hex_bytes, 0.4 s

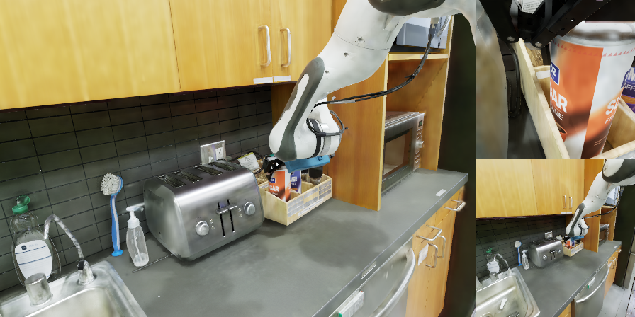R 114 323 930, -21 82 54, 93 0 37, 77. Camera 481, -2 26 96, 100 8 0

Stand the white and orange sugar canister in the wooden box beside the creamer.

8008067FC800800800923
